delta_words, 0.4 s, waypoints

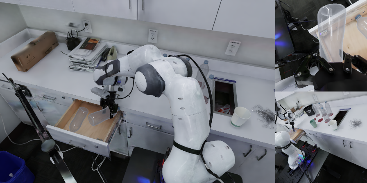R -187 882 683, -15 86 -49, -73 23 64, 69. Camera 893, 0 70 71, 100 0 0

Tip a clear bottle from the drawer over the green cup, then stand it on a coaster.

R right 129 up 98 near 6 tipnear 12 cw 13 tipleft 9 close 39
